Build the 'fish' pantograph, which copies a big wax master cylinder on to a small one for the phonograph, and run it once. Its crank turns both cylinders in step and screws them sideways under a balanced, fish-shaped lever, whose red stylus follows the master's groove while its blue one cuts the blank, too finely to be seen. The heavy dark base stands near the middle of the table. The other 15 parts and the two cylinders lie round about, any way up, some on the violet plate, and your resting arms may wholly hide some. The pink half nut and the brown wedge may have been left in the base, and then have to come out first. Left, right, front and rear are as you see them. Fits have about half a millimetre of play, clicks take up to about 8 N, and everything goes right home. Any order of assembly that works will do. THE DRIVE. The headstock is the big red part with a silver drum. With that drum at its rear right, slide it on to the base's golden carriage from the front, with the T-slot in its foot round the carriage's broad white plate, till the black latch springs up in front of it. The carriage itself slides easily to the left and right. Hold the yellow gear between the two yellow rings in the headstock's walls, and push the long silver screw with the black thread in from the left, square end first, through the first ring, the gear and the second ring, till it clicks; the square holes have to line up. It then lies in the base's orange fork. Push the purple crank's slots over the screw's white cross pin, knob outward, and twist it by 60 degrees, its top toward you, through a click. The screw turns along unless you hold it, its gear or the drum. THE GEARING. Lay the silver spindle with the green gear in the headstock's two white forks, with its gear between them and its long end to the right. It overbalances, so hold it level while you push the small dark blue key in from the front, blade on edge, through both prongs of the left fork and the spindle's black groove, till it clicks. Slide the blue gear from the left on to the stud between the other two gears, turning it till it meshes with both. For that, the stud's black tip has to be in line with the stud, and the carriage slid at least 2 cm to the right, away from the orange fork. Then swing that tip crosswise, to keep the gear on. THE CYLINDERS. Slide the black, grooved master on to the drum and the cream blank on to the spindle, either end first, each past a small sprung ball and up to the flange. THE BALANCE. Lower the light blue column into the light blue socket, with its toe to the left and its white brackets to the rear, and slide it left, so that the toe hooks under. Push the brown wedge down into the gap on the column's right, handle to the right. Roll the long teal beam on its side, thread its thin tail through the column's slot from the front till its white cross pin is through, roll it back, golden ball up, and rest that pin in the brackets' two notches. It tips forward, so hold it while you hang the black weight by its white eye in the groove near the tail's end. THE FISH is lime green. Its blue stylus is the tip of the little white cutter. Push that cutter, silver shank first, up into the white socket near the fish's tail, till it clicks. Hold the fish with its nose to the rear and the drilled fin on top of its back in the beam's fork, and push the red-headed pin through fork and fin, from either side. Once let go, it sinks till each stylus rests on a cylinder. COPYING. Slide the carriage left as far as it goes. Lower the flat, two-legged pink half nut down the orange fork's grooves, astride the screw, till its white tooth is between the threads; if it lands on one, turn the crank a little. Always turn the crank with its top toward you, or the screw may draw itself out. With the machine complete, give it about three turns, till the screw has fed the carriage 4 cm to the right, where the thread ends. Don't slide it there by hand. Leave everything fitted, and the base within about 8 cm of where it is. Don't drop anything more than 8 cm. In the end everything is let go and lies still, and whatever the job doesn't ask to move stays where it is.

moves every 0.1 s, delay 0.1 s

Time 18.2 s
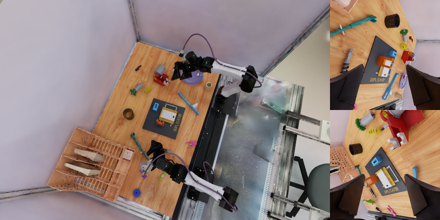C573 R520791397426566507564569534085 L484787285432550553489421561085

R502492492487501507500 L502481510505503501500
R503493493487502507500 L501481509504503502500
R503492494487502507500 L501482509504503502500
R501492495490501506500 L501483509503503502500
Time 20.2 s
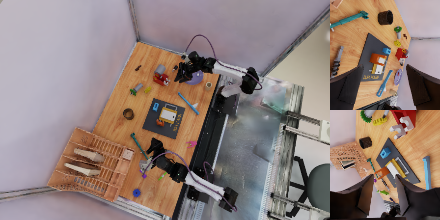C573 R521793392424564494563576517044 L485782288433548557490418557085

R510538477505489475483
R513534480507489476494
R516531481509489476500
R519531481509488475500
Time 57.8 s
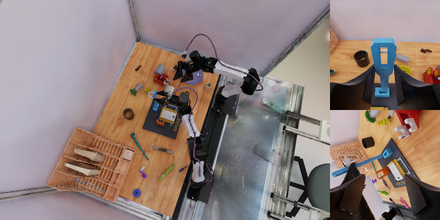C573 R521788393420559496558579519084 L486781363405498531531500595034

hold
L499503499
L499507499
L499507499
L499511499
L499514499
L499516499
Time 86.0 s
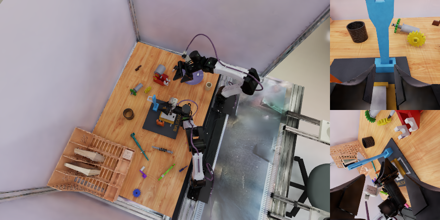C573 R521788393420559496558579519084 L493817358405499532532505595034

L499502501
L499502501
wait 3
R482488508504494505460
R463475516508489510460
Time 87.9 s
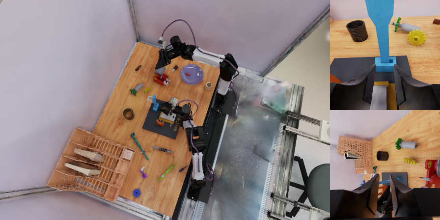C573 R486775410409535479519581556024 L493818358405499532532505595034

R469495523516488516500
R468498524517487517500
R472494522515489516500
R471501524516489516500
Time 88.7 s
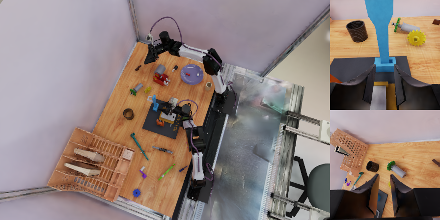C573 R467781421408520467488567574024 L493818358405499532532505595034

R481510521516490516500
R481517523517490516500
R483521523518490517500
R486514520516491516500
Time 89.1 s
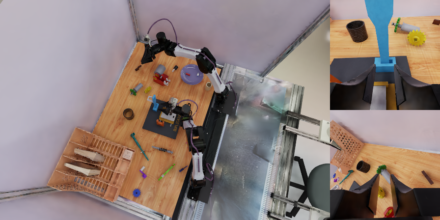C573 R461788426409513461474555579024 L493818358405499532532505595034

R487521520517491516500
R489525520518490517500
R490518518517491516500
R492525518517491516500
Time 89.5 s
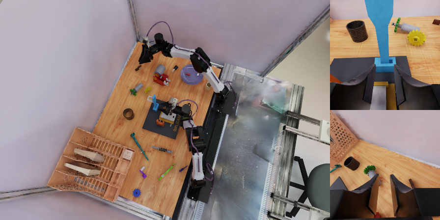C573 R456797431411507454461540583024 L493818358405499532532505595034

R495528516516492515500
R495523515516493515500
R497524514515493513500
R499520513513494512500
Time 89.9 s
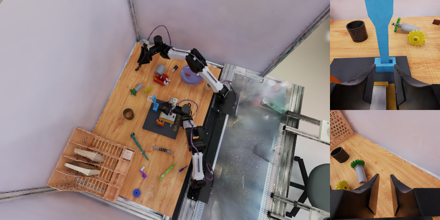C573 R454806434414503448451525583024 L493818358405499532532505595034

R499515512512495511500
R501514511510496510500
R501509509507497507500
R501508509506498506500
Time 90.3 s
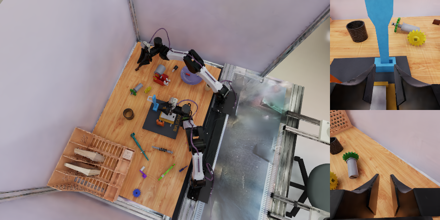C573 R453812436417500444445513582024 L493818358405499532532505595034

R501507509506499505500
R502508509506499505500
R502511509505499504500
R502513510505499504500
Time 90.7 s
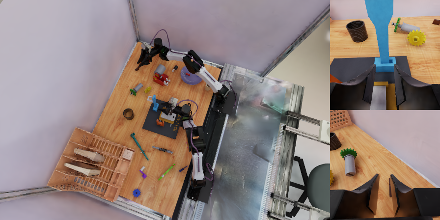C573 R453814436418499442442506581024 L493818358405499532532505595034

R502513510504499504500
R502510509503499503500
R502506509502500502500
R502503508
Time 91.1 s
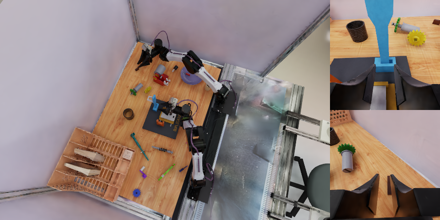C573 R453817437419499441441503581024 L493818358405499532532505595034

R501501508
R502501508
R502502508
R502503507
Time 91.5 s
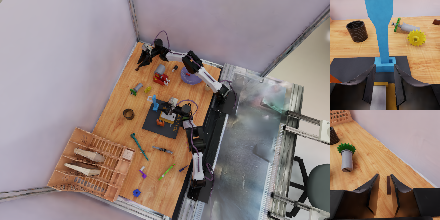C573 R453816437420499441441501580024 L493818358405499532532505595034

R501504505
R500503502
R499502499
R499500498
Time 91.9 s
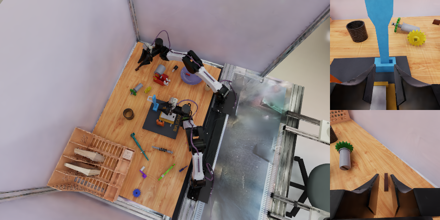C573 R454817439419499442442501581024 L493818358405499532532505595034

R499499498
R499499498
R499499498
R499499498
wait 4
R499509502500501500500
R499517505500502499500
R499521506
R499525505500502499500
R499522504
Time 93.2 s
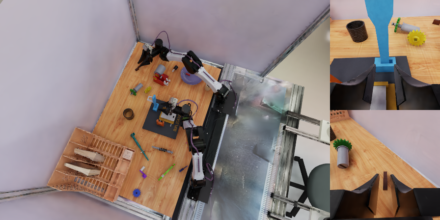C573 R453820439419499442442500581024 L493818358405499532532505595034

R499518505
R499512505500503500500
R499509505501503501500
R500509505501503501500
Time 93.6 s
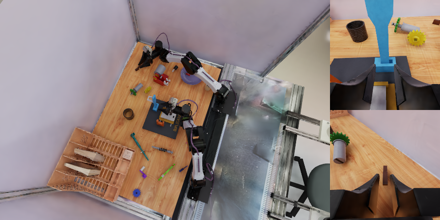C573 R453825440419500442442502581024 L493818358405499532532505595034

R499512504501503501500
R499514504
R499513504
R499509505
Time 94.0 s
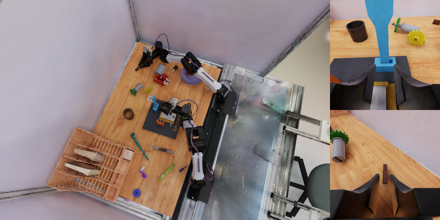C573 R453827439419500442442502581024 L493818358405499532532505595034

R499504505501503501500
R499501505501503502500
R499501505501503502500
R499501505501503501500
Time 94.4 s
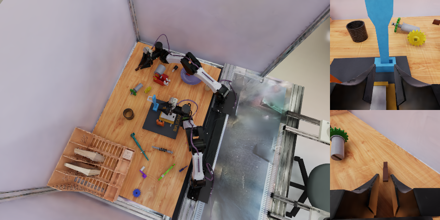C573 R453829439419500442442501581024 L493818358405499532532505595034

R499502504
R500503503
R501504502
R501503501
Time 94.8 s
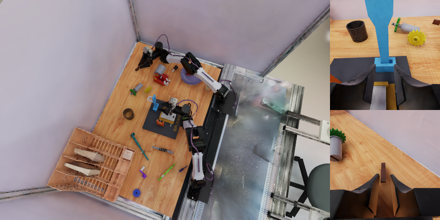C573 R453828440418499443443500582024 L493818358405499532532505595034

R502503501
R502503500
R502503500
R502503500
hold
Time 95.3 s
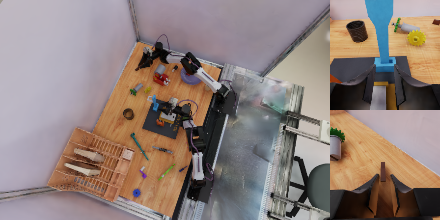C573 R453829440417499444444500583024 L493818358405499532532505595034

hold
hold
hold
R500499501500500500475
R500499500500499500475
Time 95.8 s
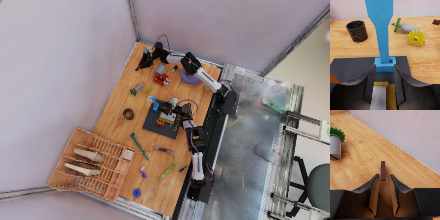C573 R453829441417500444444500583019 L493818358405499532532505595034

R500499500500499500486
R500499500500499500491
R500499500500499500491
R500499499500499500491
R500492500
R500486500
R500473500
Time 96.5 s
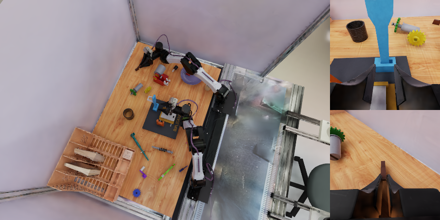C573 R453829441417500444444501583010 L493818358405499532532505595034

R500460500
R500460500
R500462500
R499465500502500504491
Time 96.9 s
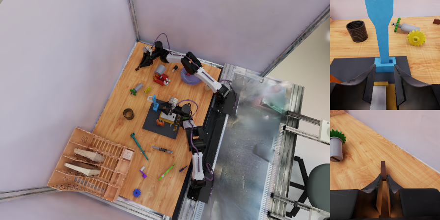C573 R453828441417501444444504583010 L493818358405499532532505595034

R499470499502500504491
R500472499502500504491
R499472499503500504491
R499473500503500504491
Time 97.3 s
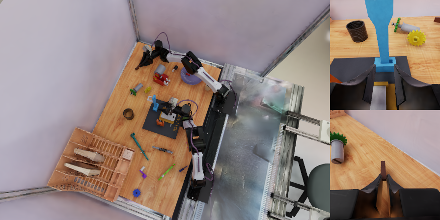C573 R454826441417501444444505583010 L493818358405499532532505595034

R498477500503500504491
R499487500502500503491
hold
R501509499
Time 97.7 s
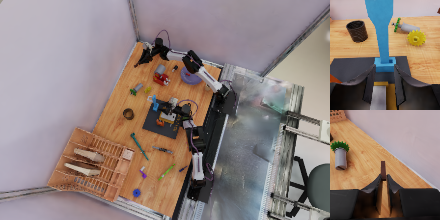C573 R453817441417499444444499583010 L493818358405499532532505595034

R501510499
R501509499
R500508499
R500508499
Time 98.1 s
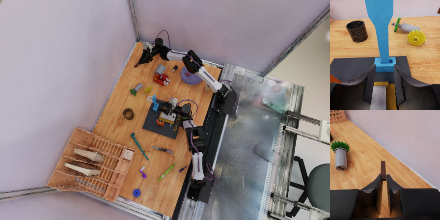C573 R453817441417499444444499583010 L493818358405499532532505595034

R500507499
R500507499
R500507499
R500507499
R500507499 L508477499502499500521
R500507499 L515454498503499500521
R500507499 L521433494504498500515
R500506499 L527415492505499501500
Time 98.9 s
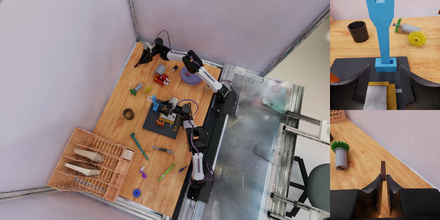C573 R453817441417499444444499583010 L494815358405499531531505595054

R500506499 L529412485505499500500
R500503500 L528423479502499499500
L523443488497506496500
L521457499495513493500
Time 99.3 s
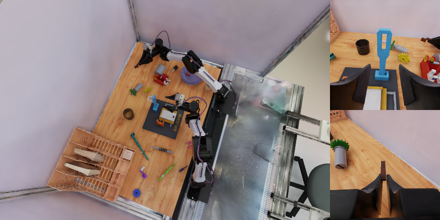C573 R453819441417499444444501583010 L502785356405495529530493595055

R500498500 L515479517494520491500
R500498500 L512493532494526489500
R500498500 L511507537495529486500
L511518535494529483500
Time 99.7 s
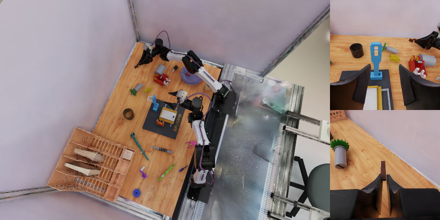C573 R453819441417499444444501583010 L505775360410501543543491590055

R500498500 L512521528494526479500
R500498500 L517521523495525477500
R500498500 L522521518496523474500
L524524512495521473500
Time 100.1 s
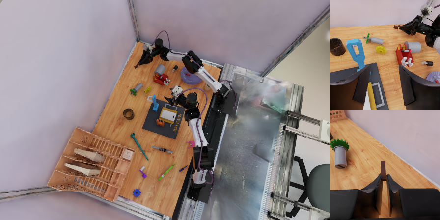C573 R453819441417499444444501583010 L506780368423517561560485579055

L525523506495518471500
R500498500 L526519502495516470500
L528518497494513469500
L529517493494512468500
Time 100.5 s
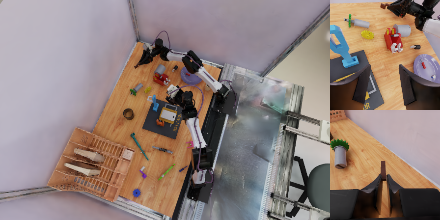C573 R453820441417499444444501583010 L511785371440536571566472570055

L530516489493510468500
L530517486492509468500
R499498500 L530513483492507468500
R499498500 L531510482492506467500
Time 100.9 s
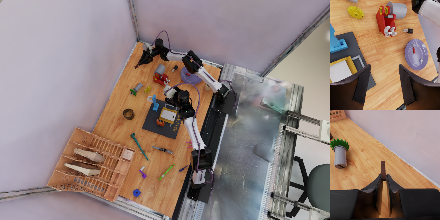C573 R453820441417499444444501583010 L517789369458553573562458566055

R499498500 L532508479491504467500
R499498500 L532506478491503467500
R500498500 L532504476490502467500
R500498500 L532503475490501467500
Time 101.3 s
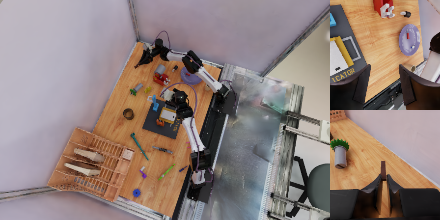C573 R453820441417499444444501583010 L523789365476567571550446567055

R500498500 L532500474489500467500
L532498473489499467500
L531495472488498467500
L529494471487498467500
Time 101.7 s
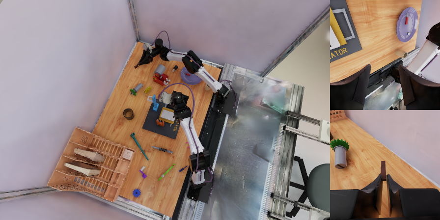C573 R453820441417499444444501583010 L529788359495575566534439572055

L525495470486497467500
L522498469486496467500
L517506466484495467500
L514511465483494468500
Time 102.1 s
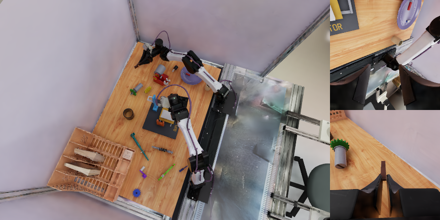C573 R453820441417499444444501583010 L533784353512579560515439578055

L508516463482493468500
L504523461480493469500
L501530458479492468500
L499534455478492468500
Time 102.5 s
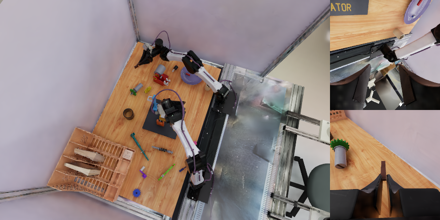C573 R453820441417499444444501583010 L530786345526581552494447585055

L500531455480491467500
L501525457482490468500
L504519459483490467500
L505515461484489467500
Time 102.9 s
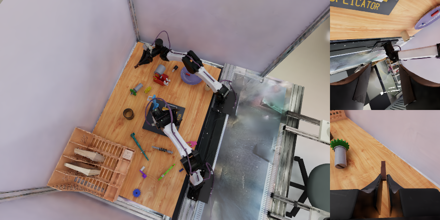C573 R453820441417499444444501583010 L524794334538581544474464590055

L506512463485488466500
L507510463486487465500
L511505472489491471500
L511501476490491472500
